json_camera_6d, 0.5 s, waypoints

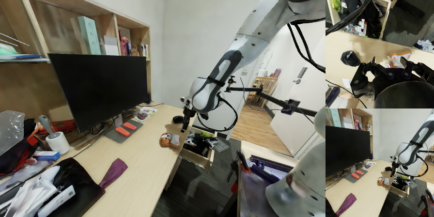R 135 130 710, -21 83 51, -26 46 -85, 88. Camera 520, 4 -89 -45
{"arm": {"position": [0.135, 0.130, 0.710], "rotation": [0.944, 0.308, -0.121, -0.259, 0.456, -0.852], "gripper": 0.088}}

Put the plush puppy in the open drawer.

{"arm": {"position": [0.089, 0.127, 0.663], "rotation": [0.957, 0.276, -0.094, -0.213, 0.443, -0.871], "gripper": 0.088}}
